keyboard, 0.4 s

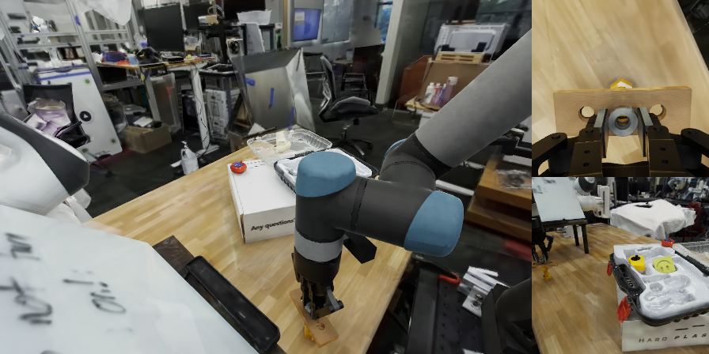R 71 454 298, 0 100 0, 39 0 -92, 22. Camera 559, -2 50 86, 100 4 0

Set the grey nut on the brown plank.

> f2 s1 x22
